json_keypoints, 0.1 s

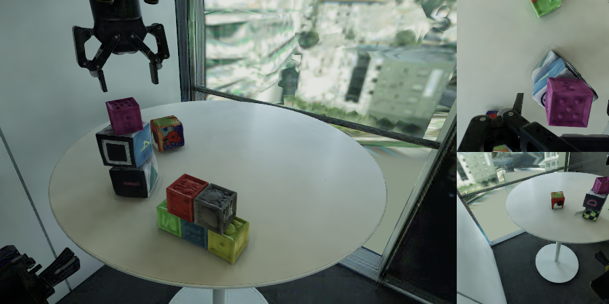R 451 9 249, 3 -2 -100, -93 37 -3, 88. Camera 160 -412 389, 72 49 -49, 58 -82 3
{"arm": {"points": [448.2, 10.4, 368.6, 501.6, -11.4, 250.3, 401.3, 28.4, 247.0]}}

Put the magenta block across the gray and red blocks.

{"arm": {"points": [447.8, 26.2, 377.6, 496.8, 4.2, 257.5, 398.0, 47.6, 257.7]}}
